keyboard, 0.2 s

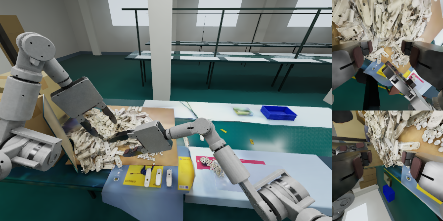R -245 554 492, -87 47 18, 46 88 -10, 101. L -332 490 572, 20 95 22, 77 -29 57, 101. Base. Camera 662, 0 55 83, 100 0 0

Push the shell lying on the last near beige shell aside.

R> a4 r1 s1
